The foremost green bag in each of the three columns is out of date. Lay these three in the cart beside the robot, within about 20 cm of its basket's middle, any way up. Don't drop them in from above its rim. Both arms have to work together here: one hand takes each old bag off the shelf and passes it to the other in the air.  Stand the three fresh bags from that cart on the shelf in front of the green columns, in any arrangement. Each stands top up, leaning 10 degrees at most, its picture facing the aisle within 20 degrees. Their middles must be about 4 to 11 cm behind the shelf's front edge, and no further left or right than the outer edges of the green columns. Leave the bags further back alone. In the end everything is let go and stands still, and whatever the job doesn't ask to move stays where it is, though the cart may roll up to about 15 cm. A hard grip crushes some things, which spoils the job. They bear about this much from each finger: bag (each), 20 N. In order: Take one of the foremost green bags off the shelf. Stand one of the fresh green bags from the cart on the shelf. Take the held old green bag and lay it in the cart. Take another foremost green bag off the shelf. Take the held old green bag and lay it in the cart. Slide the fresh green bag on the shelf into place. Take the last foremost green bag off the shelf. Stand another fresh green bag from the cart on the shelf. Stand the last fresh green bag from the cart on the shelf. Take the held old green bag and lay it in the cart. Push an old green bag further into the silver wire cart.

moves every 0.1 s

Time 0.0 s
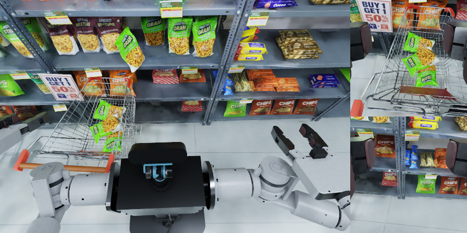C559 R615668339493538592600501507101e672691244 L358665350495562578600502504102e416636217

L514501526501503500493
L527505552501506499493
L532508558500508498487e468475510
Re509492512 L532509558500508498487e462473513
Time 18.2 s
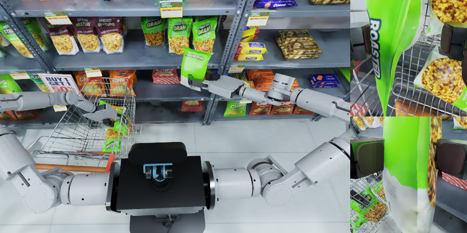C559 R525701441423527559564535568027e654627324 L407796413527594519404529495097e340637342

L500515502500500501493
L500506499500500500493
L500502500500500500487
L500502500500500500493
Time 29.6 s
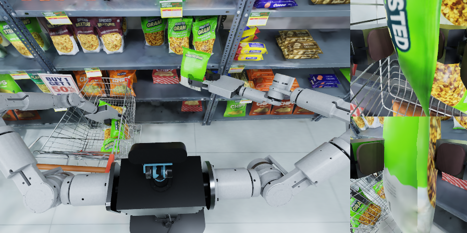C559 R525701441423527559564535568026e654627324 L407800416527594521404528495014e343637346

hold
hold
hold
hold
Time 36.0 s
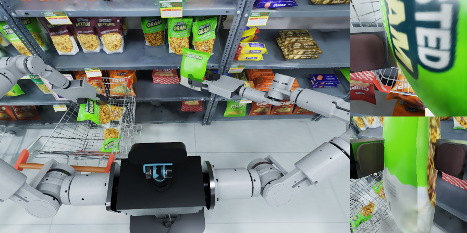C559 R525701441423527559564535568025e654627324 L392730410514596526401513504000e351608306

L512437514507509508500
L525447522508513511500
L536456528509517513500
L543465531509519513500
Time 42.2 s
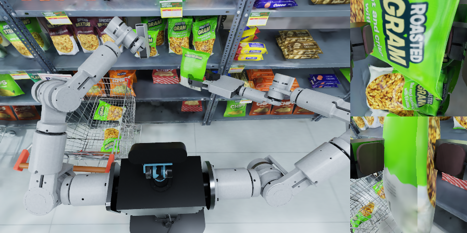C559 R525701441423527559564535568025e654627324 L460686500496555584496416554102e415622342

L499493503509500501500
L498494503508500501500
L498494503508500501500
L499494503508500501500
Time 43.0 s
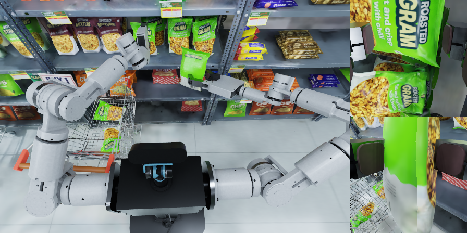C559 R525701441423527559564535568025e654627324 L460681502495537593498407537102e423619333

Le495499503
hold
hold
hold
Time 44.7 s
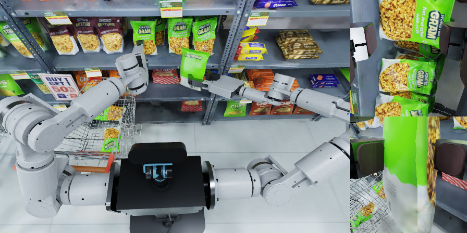C559 R525701441423527559564535568025e654627324 L457683462490543589489410542094e420605304

L468515455491486490487
L462519460489484488493
L461520462488484487487e470491503
L459521462488484488487e468492505
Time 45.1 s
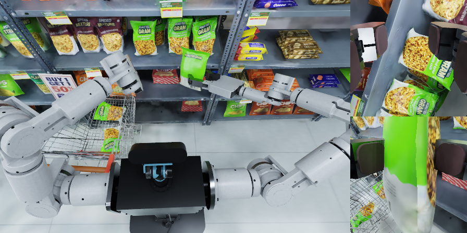C559 R525701441423527559564535568024e654627324 L440691443479560577462422550068e411601300

L460522463488484487487
L459522463488483487487
L459521463488483488487
L459521463489484488487
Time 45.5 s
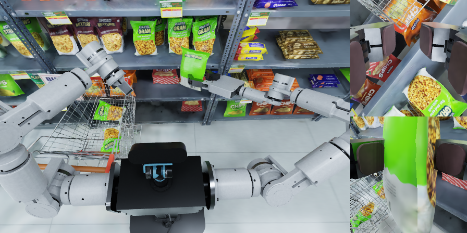C559 R525701441423527559564535568024e654627324 L424701425476577559435442549043e397599300

L459522463489484487487
L458522462488483487487
L458522462488483487487
L459521463488483488487
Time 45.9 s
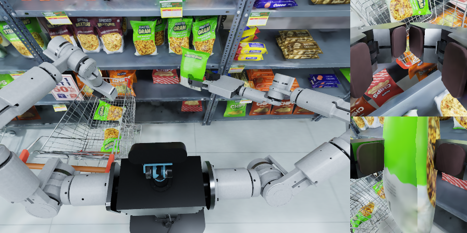C559 R525701441423527559564535568024e654627324 L406711408480590539414465538017e380599300

L459522463488483488500
L458523463488483487505
L459525463489484487500
L461526463489484487500e457512492
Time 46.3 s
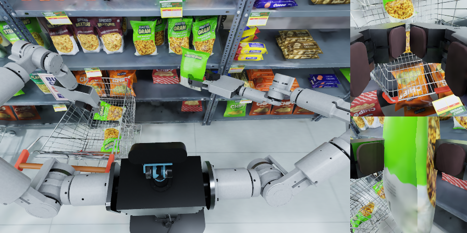C559 R525701441423527559564535568024e654627324 L389721391491598519402488519016e361602299

L470536468490486490500e465512495
L478546473493489492500
L491552479496494495500
L500555487498497497500
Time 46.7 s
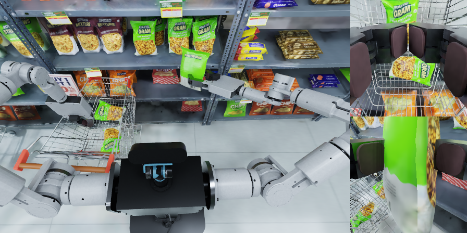C559 R525701441423527559564535568024e654627324 L382742381500600510400500505016e350607299

L506556490
L509556491e506503522
L509556491e511503526
L508556491500500501500
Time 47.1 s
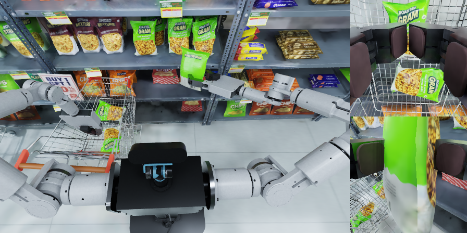C559 R525701441423527559564535568024e654627324 L386766379501599510400501504016e351609310

L509557491
L509557490
L509557490500500500500
L508557491
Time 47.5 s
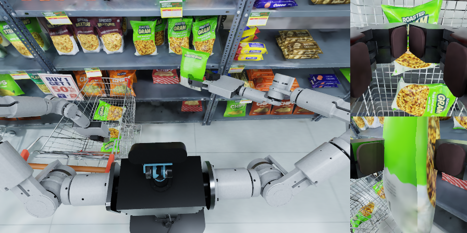C559 R525701441423527559564535568024e654627324 L390790377501599512400501504016e358614327

L508557490
L509557490
L504533492
L499509494
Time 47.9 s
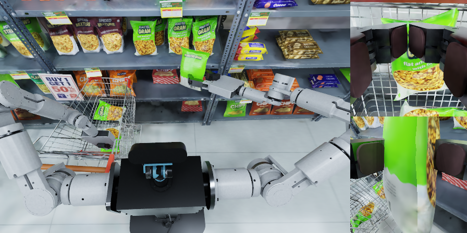C559 R525701441423527559564535568024e654627324 L394808374501599511400501504016e368622343

hold
hold
hold
L499511502
L498523503
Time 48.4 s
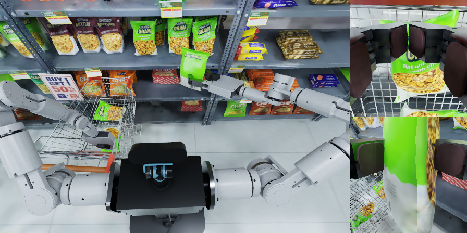C559 R525701441423527559564535568024e654627324 L393811374501599510400501504016e368624346

L496527501
L496527501
L497522507
L499517512
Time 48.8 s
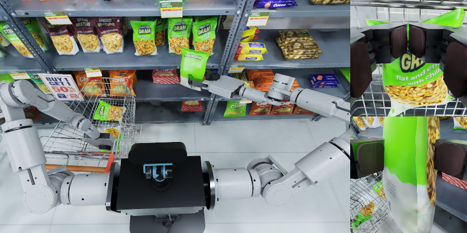C559 R525701441423527559564535568024e654627324 L391821377500599510400500504016e370632354

L501509519
L502503522
L502501524
L503501525
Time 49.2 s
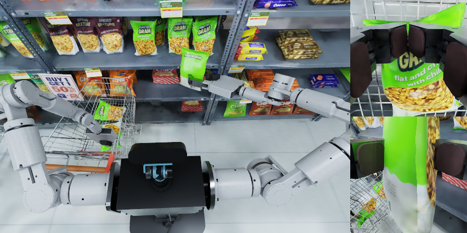C559 R525701441423527559564535568024e654627324 L391823386500600510400500504016e367636356

L503501525
L503501525
L503501525
L502501525
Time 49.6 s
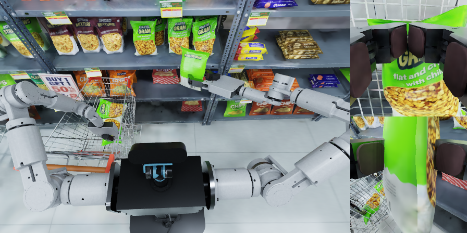C559 R525701441423527559564535568024e654627324 L391823397500600510400500504016e365639358

L501488514
L501475501
L500470499
L500470498
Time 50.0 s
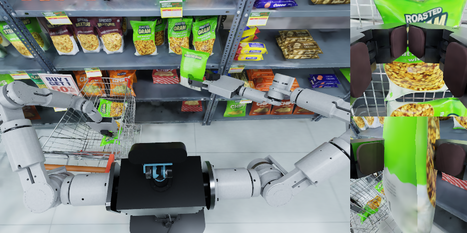C559 R525701441423527559564535568024e654627324 L391814399500599510400500504016e364634354

L499485482504500500500
L497500466507500499500
L495505457506501499500
L495505457506501500500
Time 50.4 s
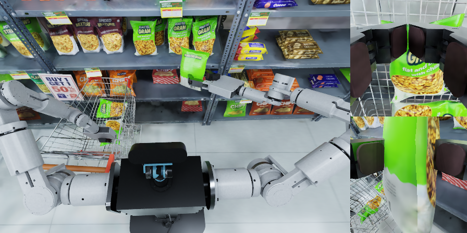C559 R525701441423527559564535568024e654627324 L392813386502598520400501504016e369627348

L497503475503500501500
L496501492
hold
hold
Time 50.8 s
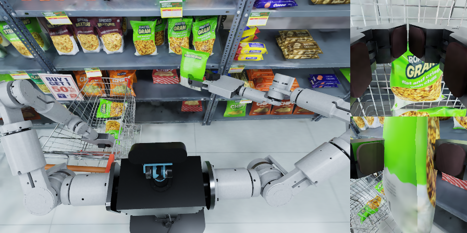C559 R525701441423527559564535568024e654627324 L392813380501598520400500505016e375626349

hold
L491511497
L481523494
L486528494
L495529497
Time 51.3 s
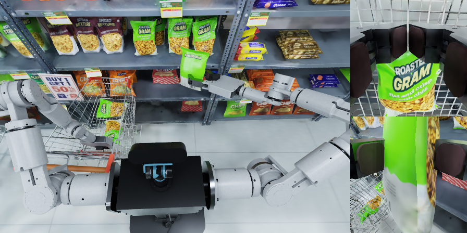C559 R525701441423527559564535568024e654627324 L386822379501598521400500504016e376632355

L499530499
L499531498
L500520504
L501510510e504510507
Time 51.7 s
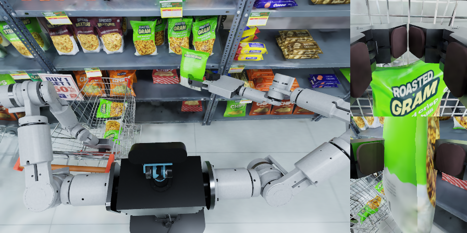C559 R525701441423527559564535568024e654627324 L386832381501598521400500504016e380642362

L501504514e498505503
L501502515
L502496514
L502490513
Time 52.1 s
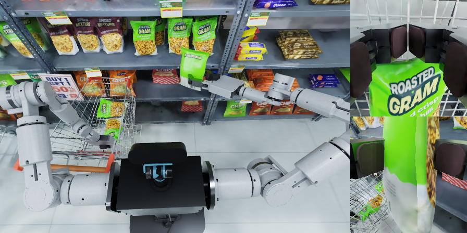C559 R525701441423527559564535568024e654627324 L386832386500598520400499504016e377641361

L502481509
L502475506
L501473505
L501473505
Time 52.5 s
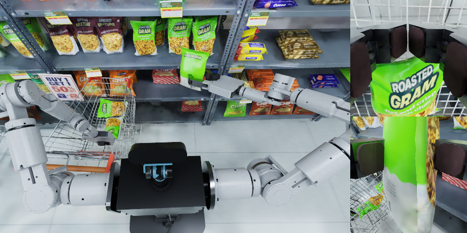C559 R525701441423527559564535568024e654627324 L386822388500598519400499504016e370634355

L502473508
L501472510
L502473512
L502473515
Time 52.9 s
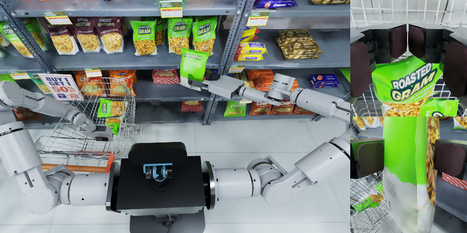C559 R525701441423527559564535568024e654627324 L386811391500598519400499504016e362627347

L502473516e476492483
L503473516e477494484
L504475518
L503477520
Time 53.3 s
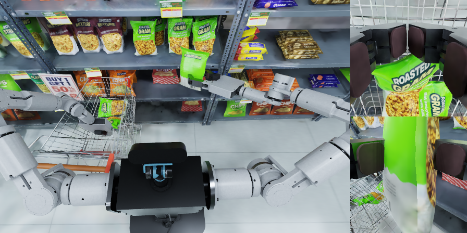C559 R525701441423527559564535568024e654627324 L387800397500598519400499504016e355625341

L502479522
L502480523
L503483524
L503485525
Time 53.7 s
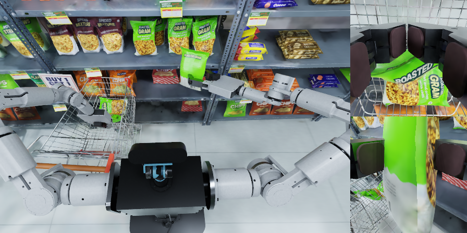C559 R525701441423527559564535568024e654627324 L387791408500598520400499504016e353625339

L503487524
L502490520
L502492519
L502493518
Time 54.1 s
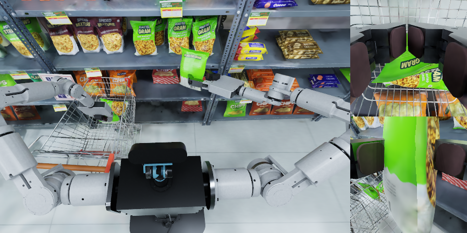C559 R525701441423527559564535568024e654627324 L388787417501598521400500504016e352626341

L502495516
L502496514
L501497512
L501497512
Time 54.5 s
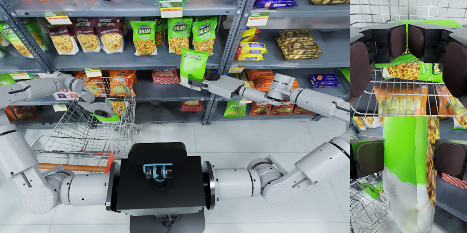C559 R525701441423527559564535568024e654627324 L388785423501598521400500504016e353628344

L501498507e506499501
Le505497499
hold
hold
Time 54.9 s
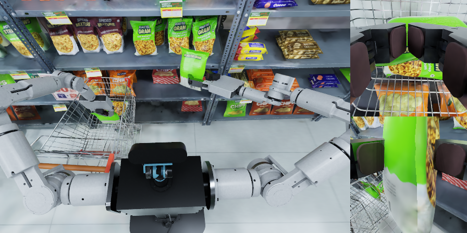C559 R525701441423527559564535568024e654627324 L389784425501598521400500504016e354627343

hold
L499488487
L498476475
L498456482
L499441491
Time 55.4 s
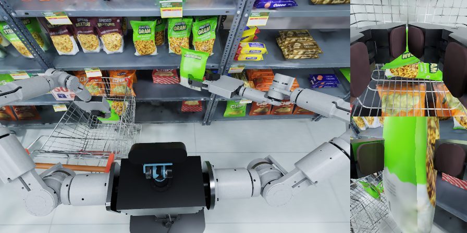C559 R525701441423527559564535568024e654627324 L388772415500598519400499504016e353620334

L499437497
L500435500
L502435500502501499500
L503435500502502499500
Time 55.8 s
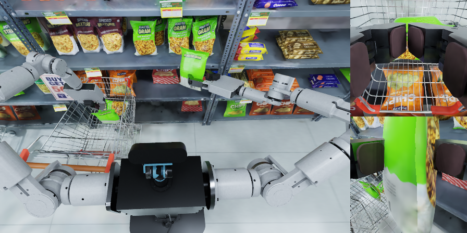C559 R525701441423527559564535568024e654627324 L388744414501598521400500506016e352613321

L508435501503508500540e506486476
L514436503504514500540e506487478
L522445506507522500540
Re495496500 L530453508509529500540
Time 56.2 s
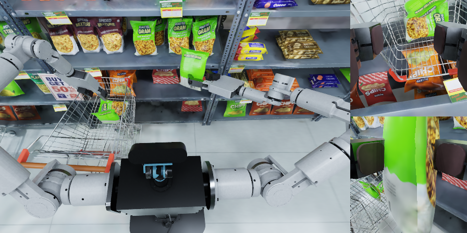C559 R525701441423526558564535568024e654627325 L396718417507596527406498533085e352609313

Re494495500 L533458507509531500524
L533460507509531500508
R479509500505494495490 L533461507508531500500
R456517498509488491490 L533461508509531500500
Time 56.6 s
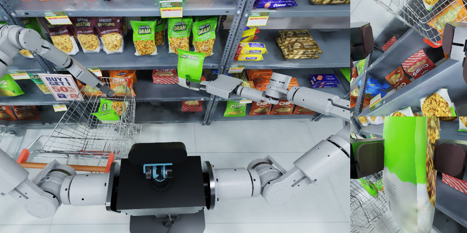C559 R519703441421527555561528574024e650626329 L410701420521592533433488574101e347611313

R449523497509487490490 L533461508509531500500
R448523496509486489490e460492540 L532461507508531500500
R449522497509486488490e453490536 L533462507508531500500
R448522497510487488490 L534462507509532500500
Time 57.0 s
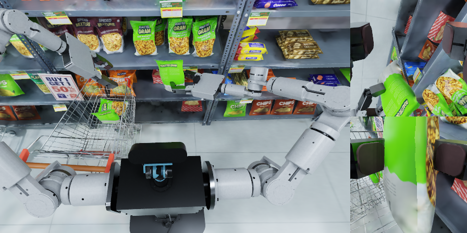C559 R497711439416533543548506588024e634624345 L423683424536588532477476594101e348614320

R447520497510487489490 L534462508509531500500
R447521498509486489490 L534462508508531500500e536500530
R453516503507489491490 L536479510507527500500e540501529
R458512507506492493490 L537495513506522501500
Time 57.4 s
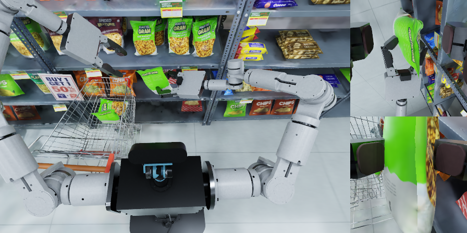C559 R477719439414540534532489594024e614624355 L438671428547585524519464591101e358615332

R460509510505493494490 L533519510503512501500
R462508511504494495490 L529538510
R478504506503496497490 L513525503
R494502500 L503506499e503498499
